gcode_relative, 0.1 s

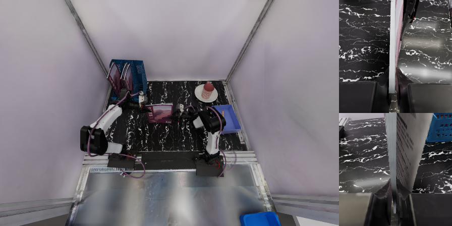R 284 -8 97, 6 100 -3, 100 -6 -3, 5. L 277 125 198, 16 -91 -38, -98 -17 0, 5. Camera -189 -31 975, 50 2 -86, 5 -100 1

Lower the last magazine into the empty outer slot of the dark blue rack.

T1 G91 G1 X0.0 Y0.0 Z0.0 A0.0 B0.0 C0.0 S23.1
T2 G91 G1 X0.0 Y0.0 Z0.0 A0.0 B0.0 C0.0 S0.0
